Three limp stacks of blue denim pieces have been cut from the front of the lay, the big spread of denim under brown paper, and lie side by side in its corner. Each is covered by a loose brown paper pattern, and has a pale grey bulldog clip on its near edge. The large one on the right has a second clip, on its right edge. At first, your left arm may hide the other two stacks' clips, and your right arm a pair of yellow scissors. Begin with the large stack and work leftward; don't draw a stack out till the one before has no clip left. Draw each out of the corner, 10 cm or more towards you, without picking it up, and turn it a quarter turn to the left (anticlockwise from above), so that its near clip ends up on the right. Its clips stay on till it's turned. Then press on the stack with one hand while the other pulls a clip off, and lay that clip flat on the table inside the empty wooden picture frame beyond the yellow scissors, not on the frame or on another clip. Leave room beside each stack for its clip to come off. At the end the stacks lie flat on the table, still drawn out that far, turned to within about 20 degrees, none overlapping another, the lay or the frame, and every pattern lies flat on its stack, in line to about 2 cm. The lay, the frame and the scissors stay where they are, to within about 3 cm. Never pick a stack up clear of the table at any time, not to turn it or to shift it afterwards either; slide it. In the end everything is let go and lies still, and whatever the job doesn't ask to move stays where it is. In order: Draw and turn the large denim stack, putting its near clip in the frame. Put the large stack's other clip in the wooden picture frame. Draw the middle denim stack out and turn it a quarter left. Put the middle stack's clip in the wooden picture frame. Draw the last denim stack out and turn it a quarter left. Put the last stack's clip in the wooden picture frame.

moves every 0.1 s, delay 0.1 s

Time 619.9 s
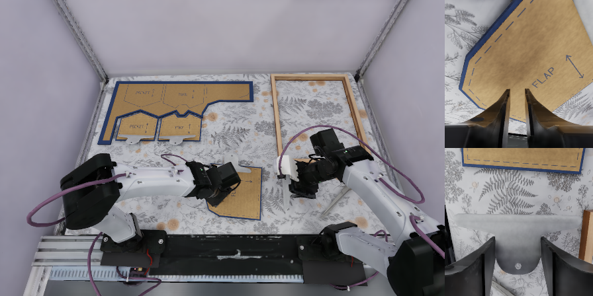C561 R556694318441581505506498600051 L501711317510593534571469563015

R528495566496531498490
R529500571497535498490
R532500578498538497490
R535499582499540495490
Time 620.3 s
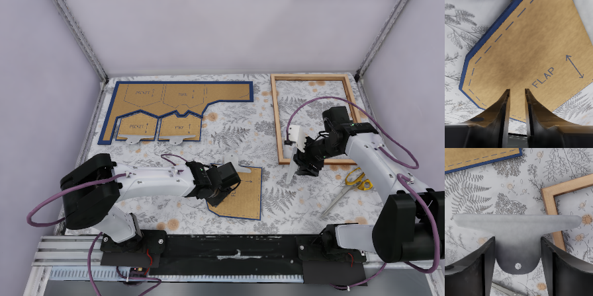C561 R562692335443581514529504596051 L501711317510593534571469563015

R536498584499541495490
R536498585499542494490
R538499584499543494490
R539499583499544494490
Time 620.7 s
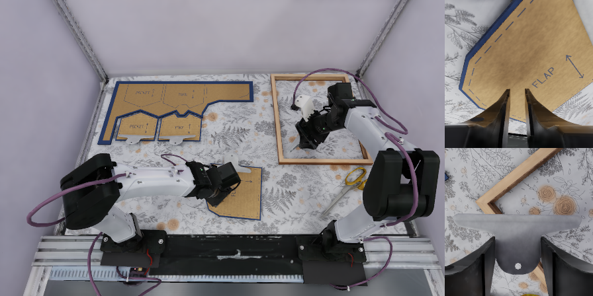C561 R571692362454583531564506577051 L501711317510593534571469563015

R540498582499545494490
R541497581499545494490
R541497580499545494490
R541499576498545495490
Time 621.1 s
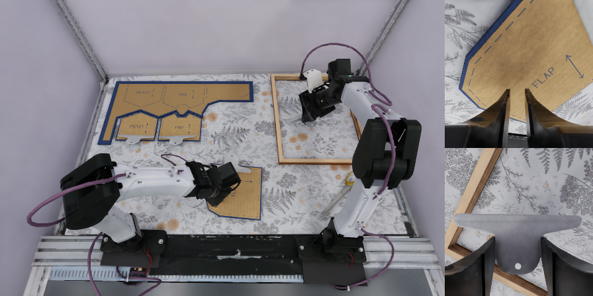C561 R580692389471585543588505548051 L501711317510593534571469563015

R541502571496546495490
R536517554496540495490
R531531538495534495490
R522543513494524496490
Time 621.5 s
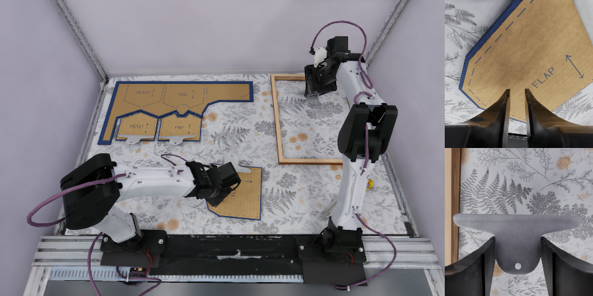C561 R588694414489586550599504515051 L501711317510593534571469563015

R516544504496516496490
R513536501499511496490
R512529504503508495490
R511520508504507495490
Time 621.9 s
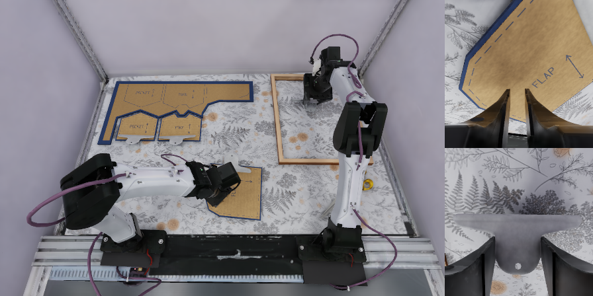C561 R590708413494590544600505503051 L501711317510593534571469563015

R511514509505506495490
R511506509505506495490
R511506507504506495490
R511504504503506495490
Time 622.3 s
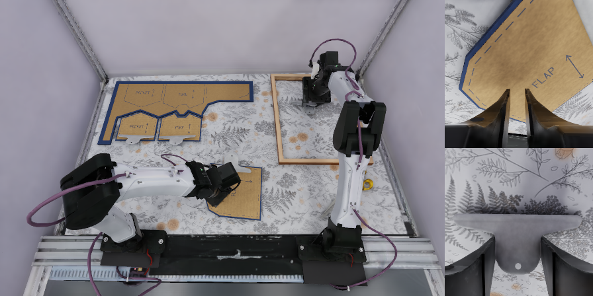C561 R590711414495589545600505502051 L501711317510593534571469563015

R511503504502506495490
R510504503502506495490
R510503502502506495490
R509503502501505496490
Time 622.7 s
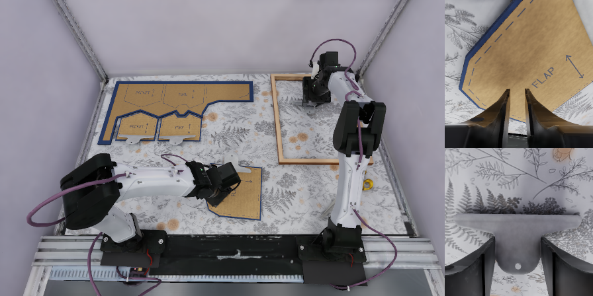C561 R590711415496589546600504502051 L501711317510593534571469563015

R507501501501503497490
R504498501
R502498501
R501498500
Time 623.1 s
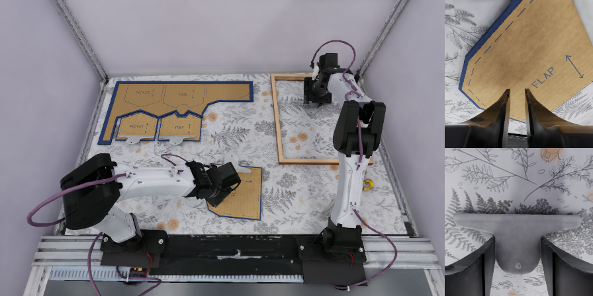C561 R592713415500588547600501498051 L501711317510593534571469563015

R500498500
hold
R499498500
R499498500
hold
R499498500
R499498500
R499498500
R500498500500500500537
R500498500500500500537
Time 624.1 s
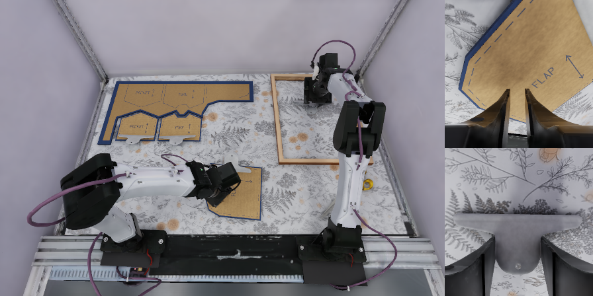C561 R593713416501588547600500497051 L501711317510593534571469563015

R500498500500500500535
hold
hold
hold
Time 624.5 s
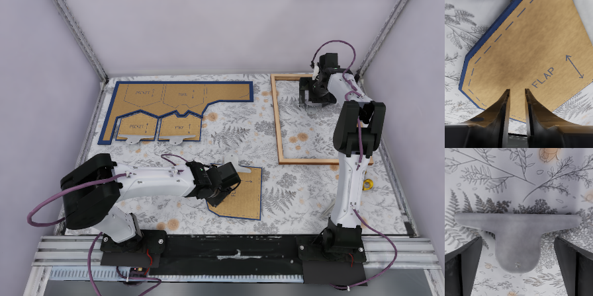C561 R593713415501588547600500497087 L501711317510593534571469563015

hold
R500491499
R500484498
R499464494
R498444493
R482435482501500500500 L501500498499501500500
R465433472500500500500 L503499496499502500500
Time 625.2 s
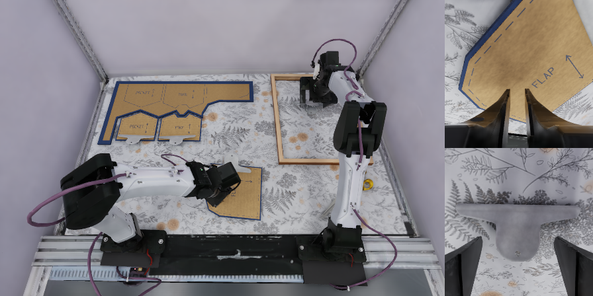C561 R592711413501590544600500497087 L501711317510593534571469563015

R444451458497500500500 L507499492500504500500
R428475449493499500500 L511498487500506500500
R419499443489499500500 L515497484500507500500
R421509443487500500500 L515496484500508500500
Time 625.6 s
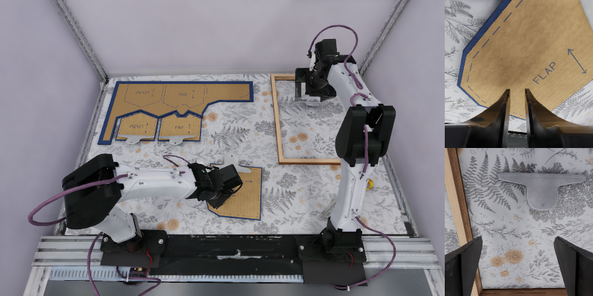C561 R579692403500589545600501499087 L503711315511593534573469561015

R428509445488503499500 L512497486499506500500
R433502447490504499500 L509498488499506500500
R433498446492504499500 L505499490499504501500
R433496445492504499500 L504499492499504501500
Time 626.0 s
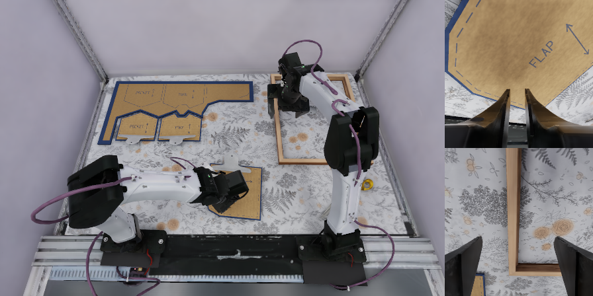C561 R558695389499594535600500501087 L507710312514593534576468556015

R433497444492504499500 L502499494
R434499444491505498500 L501499496
R435502443490505498500 L499499496
R436501442490505497500 L499499496
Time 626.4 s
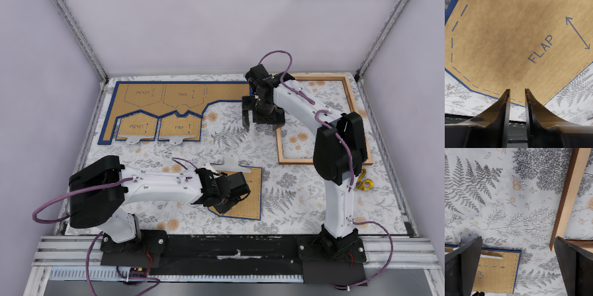C561 R535694374498596529600502503087 L509710311514593534577468555015

R439503447491505497500 L499499496
R440506452492505497500 L499499496
R454518461492505496500 L499499497
R466528467492505494500 L499500497
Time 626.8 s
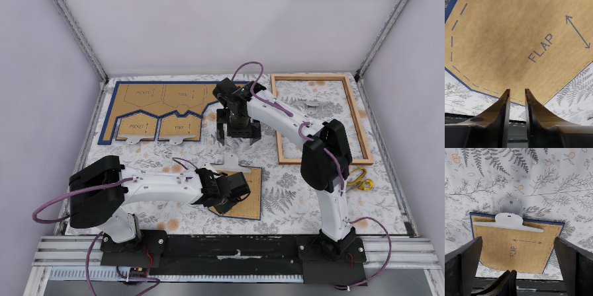C561 R512691356496597523600504503087 L509710310514593533578469555015

R481528477494505494500 L499500498
R488523485496504495500 L499500498
R495515492498503496500
R498513494498502496500
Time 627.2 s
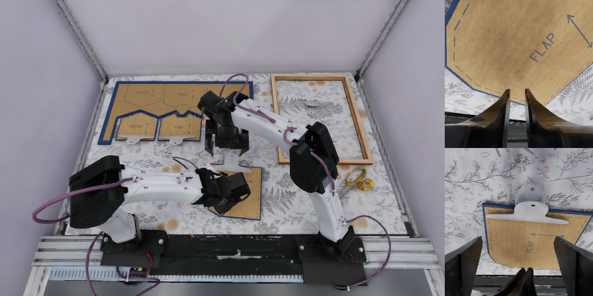C561 R505696350498598519600503499087 L508710310513593533579470554015

R499513494498501495500
R499513494498500495500
R499513494498500495500
R499513494498499495500
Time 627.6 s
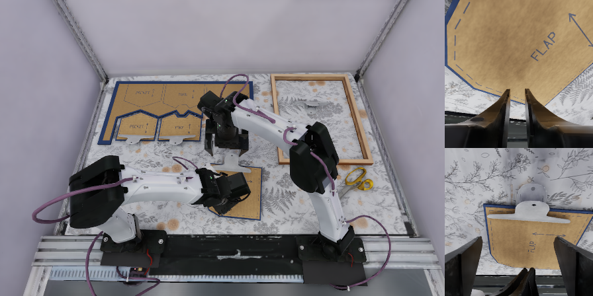C561 R504696350498598519600503498087 L508710310514594532579470554015

R500512494498499495500
R500507497499500497500
hold
R502497501
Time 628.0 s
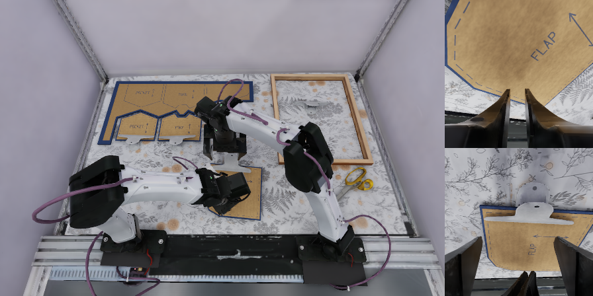C561 R504700349501599517600499499087 L508710310514594532579470554015

R501496501
R501497501
R500497501
R500497501
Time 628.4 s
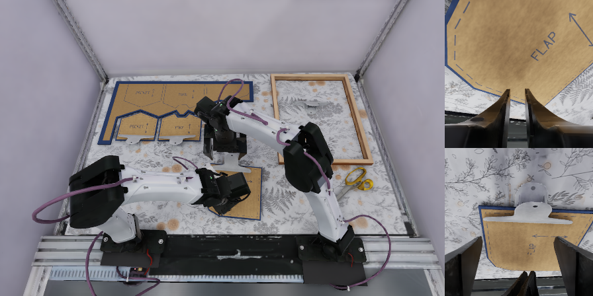C561 R504700349502598517600498498087 L508710310514594532579470554015

R500498501
R500498501
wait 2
R502501503 L503500504500499500500
R505503505500501500500 L505500507500498500500
R510510512500503500500 L507500509
R515517518500505500500 L506503509500497501500
R516526519500506500500 L501505507
R515536516500505500500 L498506505
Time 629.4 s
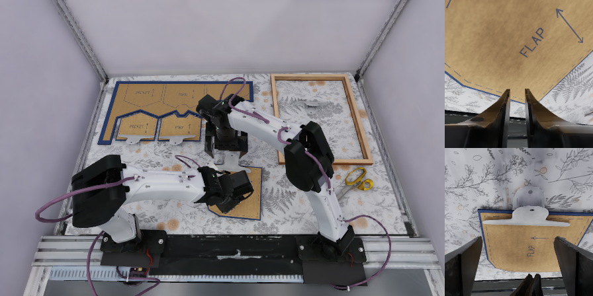C561 R505700350502598518600499497087 L511708311515593533578468554015

R510543507 L497505504
R504544502 L497504504
R501538502 L497504504
R501531503 L497505504
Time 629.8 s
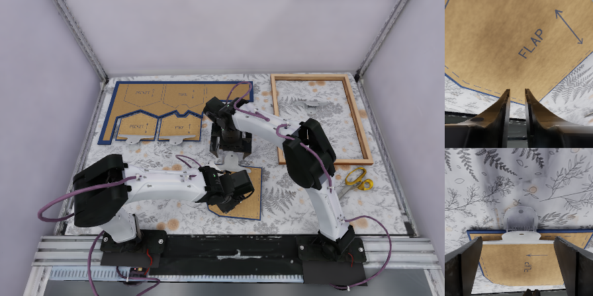C561 R509708354503598518600499492087 L511709311515593533578468554015

R501523498 L497504504
R502518492 L497503503
R502514486 L498501501
R502508483
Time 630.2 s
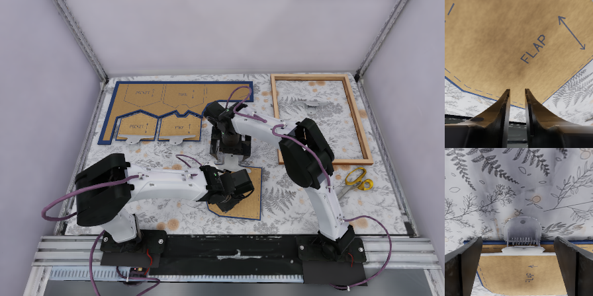C561 R509713353502598518600499492087 L511710312513594533578470555015

R500503488
R498499492
R497496496
R499496496
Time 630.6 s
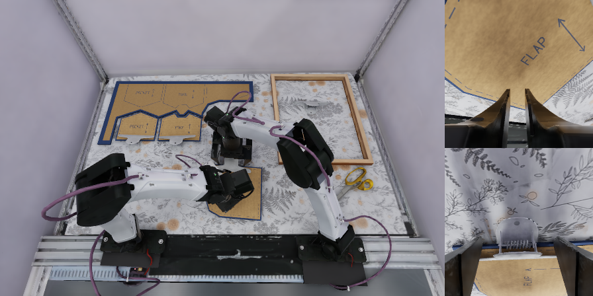C561 R510715351504599516600497491087 L510710312513594532577470556015

R499496496
R499496496
R499496497
R498496498
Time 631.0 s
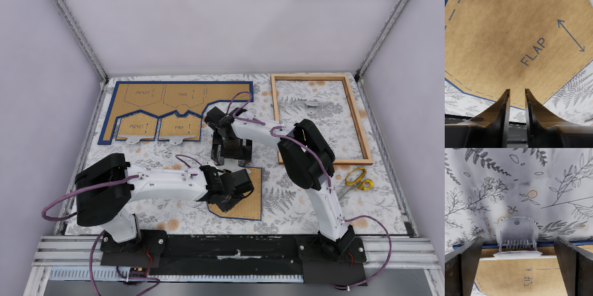C561 R510715350504599517600498491087 L510710312513594532577470556015

R499498499
hold
hold
hold
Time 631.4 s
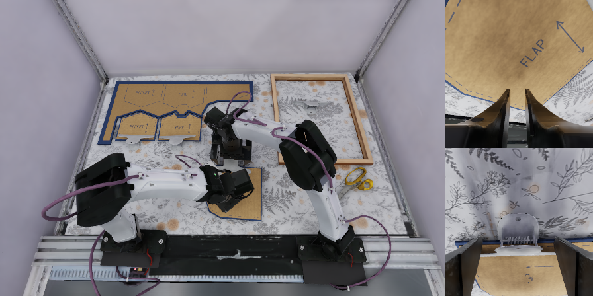C561 R509714350503598518600499492087 L510710312513594533577470556015

hold
R500501499499500500460 L500506501
R500501497499500500460 L500512500
R500500497499500500460 L492521495498501503500
R500500497499500500460 L483531489495502508500
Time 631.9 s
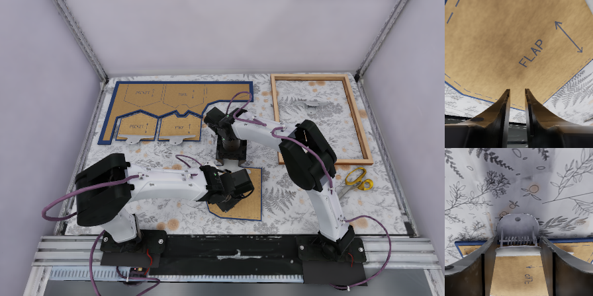C561 R509714350503598518600499491051 L511710312513593533577469556015

R500501497499500500460 L478532487494503510500
R500500498499500500460 L479527487494503509500
R501498500 L457535472487504519500
R501496503 L432549457480506530500
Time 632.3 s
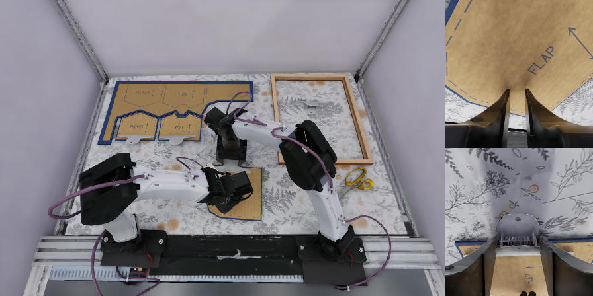C561 R509714350503598518600499491051 L509713312511594532578472556015

R501495512 L427551454479506532500
R501494520 L421552452478506534500
R501493529 L422548453478506533500
R501493537 L424547454478506532500
R504493546 L424547454478506532500
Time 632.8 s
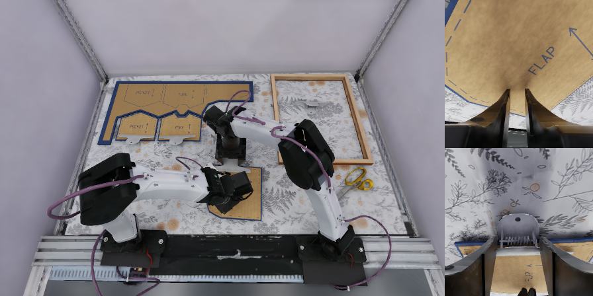C561 R509713350504599514600497492051 L509713312511594532578472556015

R506491554505500500490 L425547454478506532500
R508490563509501500490 L425548453478506532500
R510489571512501500490 L425548453478507532500
R512488578515502501490 L425548453478507532500
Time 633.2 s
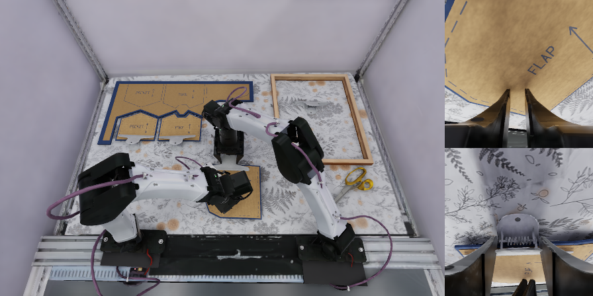C561 R507713352504600503600497495051 L509713312511594532578472556015

R515487582516503500490 L426548452478507532500
R500500500500500500490 L500500500500500500500
R500500500500500500490 L500500500500500500500
R499512477493497497490 L506494505502500497500
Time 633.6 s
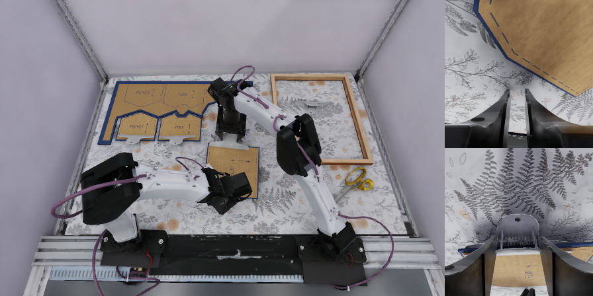C561 R509708368501599515599501489051 L507715311507595531579476557015

R491499498 L504495503
R494499502 L503496504
R497502500 L503496503
R499504499497500501490 L503496503
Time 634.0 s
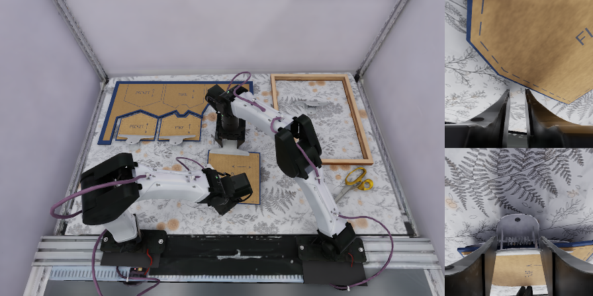C561 R508709365502599514600499492051 L507715311507595531579476556015

R498504499497500501490 L503496503
R499504499 L504496503
R499505499 L504496503
R501507499 L503497502
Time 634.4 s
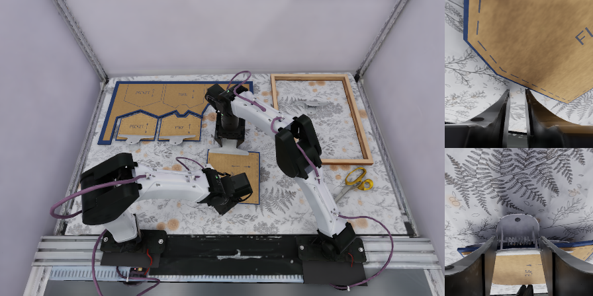C561 R508708365501599514600500492051 L507715311507595531579475556015

R501507498 L503497502
R501505499 L502498501
L500500500
R500499502
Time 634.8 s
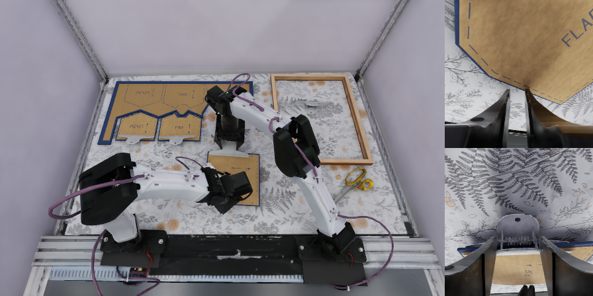C561 R508710364501599510600499492051 L508714312509594532578473556015

R500499502
R500499502
R499499502
R499499502
R499499502
R499499502
R500499502
hold
L499494499500499501534
L499488499500499501534
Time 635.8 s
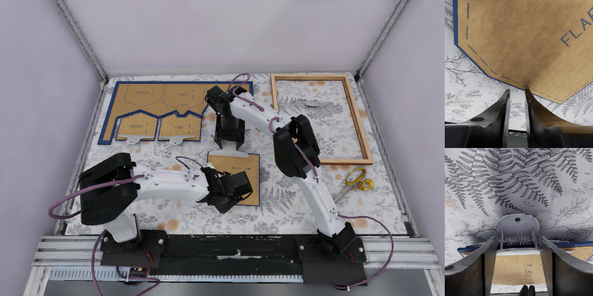C561 R508710364501599510600499492051 L508714312509594532578473556020

R500499498 L497485497496497508525
R500500495 L496485494493494514500
R502501488503500500490 L492491491490492519500
R504501481504500499490 L484505487488491524500
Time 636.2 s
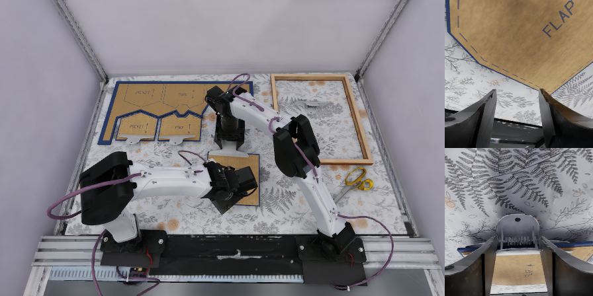C561 R508711364501599510600499492051 L511707313507595532578475558049

R504496476506500499490 L477513484488492523500
R498487478509500500490 L476513483489493520500
R497490480509501501490 L481508485491495513500
R498492483508501501490 L486505487493496509500
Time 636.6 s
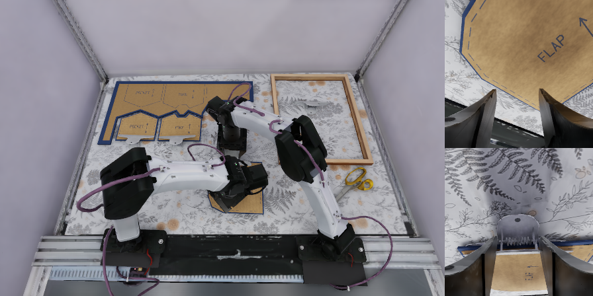C561 R510714357503599511600498493051 L510708312491596526577490563049

R499494489507502501490 L490505488494497506500
R499495493506502501490 L493506489495498505500
R498494496506502501490 L494506490495498505500
R498494497505502501490 L495505492496498504500
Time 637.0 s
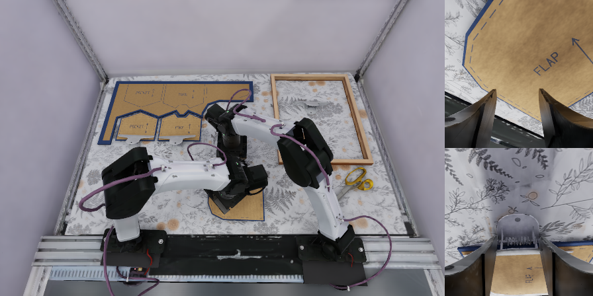C561 R510714351503599513600498493051 L508708311487596523576495565049

R499494497504502500490 L496503495497499503500
R499494498503502500490 L498501496
R499494498503502500490
R499494499503502501490
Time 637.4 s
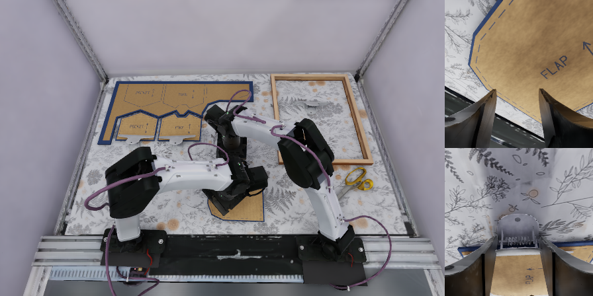C561 R509714351503599515600498493051 L506710310483597519575500566049

R499494499503502501490
R499494499503501501490
R499494500
R500495501
